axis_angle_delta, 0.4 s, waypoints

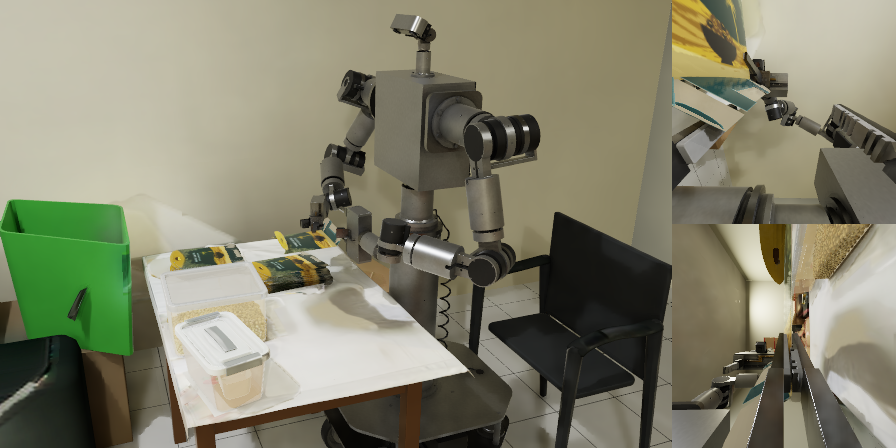R 308 -91 177, 43 90 -1, 0 -1 -100, 2. L 256 21 242, 8 -100 -1, 1 -1 100, 78. Camera 905 1739 908, -32 -88 -34, -94 34 0

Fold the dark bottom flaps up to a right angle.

right position: 0.0 0.0 0.0; rotation: -0.70 -0.70 0.14 0.1; gripper: 0.0
left position: 0.9 0.3 1.0; rotation: -0.06 -0.97 0.25 0.3; gripper: 7.8
